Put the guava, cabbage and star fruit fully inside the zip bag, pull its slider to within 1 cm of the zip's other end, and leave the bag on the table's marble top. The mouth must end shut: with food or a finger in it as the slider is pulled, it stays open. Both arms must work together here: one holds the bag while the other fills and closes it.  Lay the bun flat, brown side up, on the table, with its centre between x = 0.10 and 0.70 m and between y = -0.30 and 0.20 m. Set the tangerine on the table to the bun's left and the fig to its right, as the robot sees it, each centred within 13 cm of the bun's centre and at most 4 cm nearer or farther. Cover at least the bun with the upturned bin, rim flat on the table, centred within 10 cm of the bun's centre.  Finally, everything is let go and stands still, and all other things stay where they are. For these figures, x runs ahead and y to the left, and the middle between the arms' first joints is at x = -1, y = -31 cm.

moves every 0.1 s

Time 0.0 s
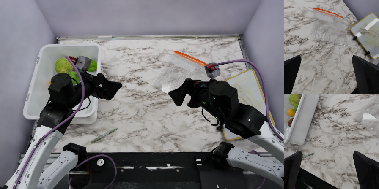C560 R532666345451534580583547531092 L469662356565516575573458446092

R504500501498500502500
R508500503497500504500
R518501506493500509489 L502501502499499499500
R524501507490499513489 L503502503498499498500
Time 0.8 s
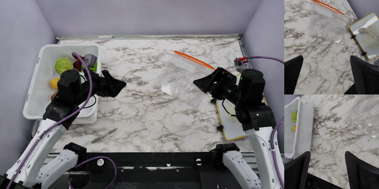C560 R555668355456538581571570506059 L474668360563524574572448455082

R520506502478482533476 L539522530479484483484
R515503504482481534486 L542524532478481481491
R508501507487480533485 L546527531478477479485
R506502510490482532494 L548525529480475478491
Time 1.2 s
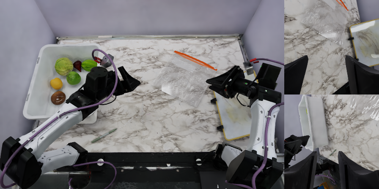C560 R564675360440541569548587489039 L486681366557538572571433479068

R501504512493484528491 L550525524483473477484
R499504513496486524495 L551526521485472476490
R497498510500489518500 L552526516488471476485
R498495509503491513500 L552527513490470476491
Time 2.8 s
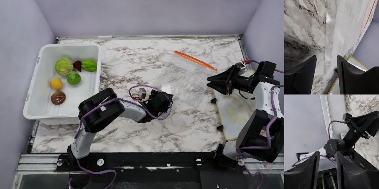C560 R565680366419524553519597484031 L529732374530558576524418552038

L507489507503498497500
L506489506503498498500
L506490506503498498500
L506490506503499498500
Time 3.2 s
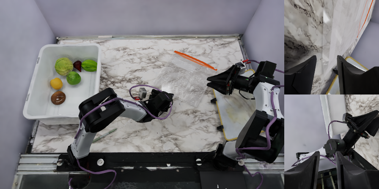C560 R565679366419524553519597485031 L530731375530556577523417552038

L505493504
L503496502
hold
hold
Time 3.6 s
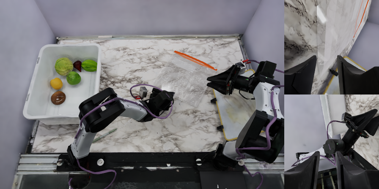C560 R565679366419524553519597485031 L531729376530555578521416551038

hold
L500502500
L500504500
L500507500
L500509500
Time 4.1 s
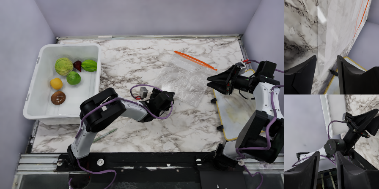C560 R565679366419524553519597485031 L531730376531554578521416550038

L499510499
L499510499
L499510499
L498511499
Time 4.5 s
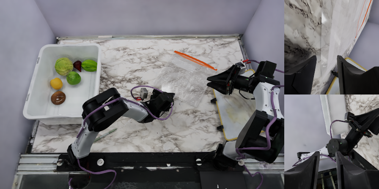C560 R565679366419524553519597485031 L532732376531554578521416550038

L497512499
L497512498
L497512498
L496513498
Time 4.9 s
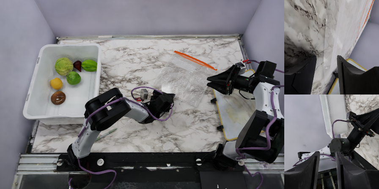C560 R565680366419525553519597485031 L532735376531554578520416550038

L496513497
L500500500500500500500
L500500500
hold
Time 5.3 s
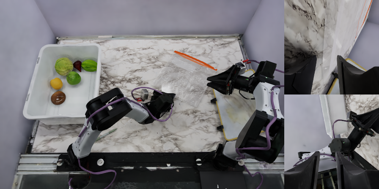C560 R565680366419525554519597484031 L533735377532552579519415549038

hold
L498502499
L496505498
L496506497
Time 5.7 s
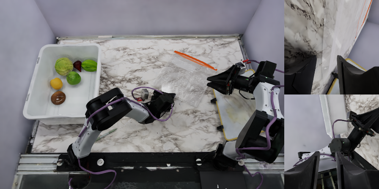C560 R565680366419525554519597484031 L533735377532553579519415549038

L495507497
L494509496
L493511495
L492514495
L491515494
L490516494
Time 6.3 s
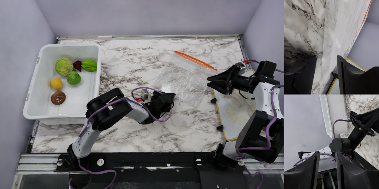C560 R565680366419525554519597484031 L533735377532552579518414549038

L490516494
L490516494
L491516494
L490516493498500503500
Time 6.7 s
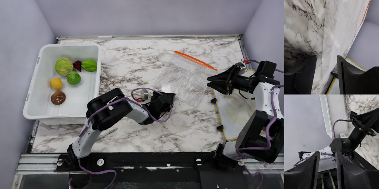C560 R565680366419525554519597484031 L533735377533551580517414548038

L490516494498500503500
L491516494498500503500
L492515494497500504500
L492515495497500505500
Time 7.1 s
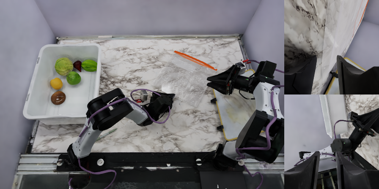C560 R565680366419525554519597484031 L532735377534549580515413547038

L493515495497501505500
L493515495497501506500
L500500500500500500500
hold
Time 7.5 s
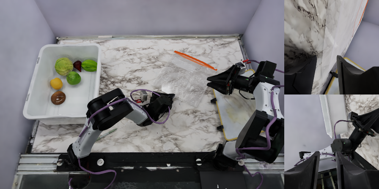C560 R565680366419525554519597484031 L532735376534549581514413547037

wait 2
L501498502499500502500
L502496505498500503500
L504492510497501505500
L507488515496501507500
L510488518496502506500
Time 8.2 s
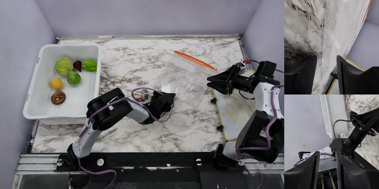C560 R565680366419525554519597484031 L533735377531552579518415549037

L512488523497502504500
L512489526
L515489529
L514489526
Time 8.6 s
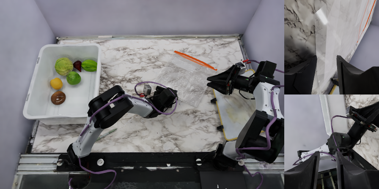C560 R565680366419525554519597484031 L536735382529556578523417551037

L513489523501501498500
L509489517502501497500
L507489513502501497500
L505489511502501497500
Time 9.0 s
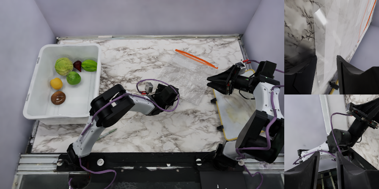C560 R565680366419525554519597484031 L537735385529556577523418551037

L505489510502501497500
L505489510502501497500
L505489510502501497500
L505489511502501497500
L505489510502501497500
L505489510502501497463
L505489510502501497463
L507486511502501495475
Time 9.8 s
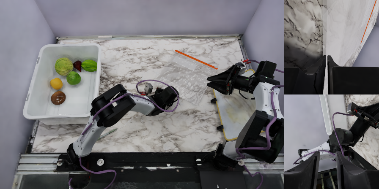C560 R565680366419525554519597484031 L536738384527558576526419553005

L509479512503501494500
L509479512503500494500
L509479510503500494500
L509481507503500494496
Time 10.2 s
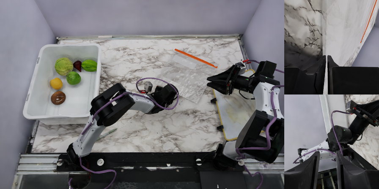C560 R565680366419525554519597484031 L536737386528558576526419553005

L509483504503500494496
L507485503503500495496
L506486503503500495496
L506487503503500496496
